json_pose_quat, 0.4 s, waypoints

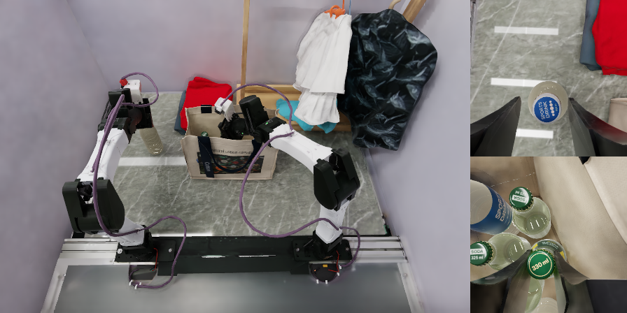R 379 38 169, 34 76 -55, 91 -41 0, 27. L 429 338 203, 79 7 -60, 8 -100 -1, 56. Camera -176 10 961, 51 -1 -86, -1 -100 1
{"right": {"position": [0.379, 0.038, 0.169], "rotation": [0.259, -0.739, -0.477, -0.400], "gripper": 0.027}, "left": {"position": [0.429, 0.338, 0.203], "rotation": [0.021, -0.895, -0.033, -0.445], "gripper": 0.056}}

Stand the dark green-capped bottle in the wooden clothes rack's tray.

{"right": {"position": [0.382, 0.040, 0.192], "rotation": [0.259, -0.731, -0.473, -0.418], "gripper": 0.000}, "left": {"position": [0.429, 0.338, 0.204]}}
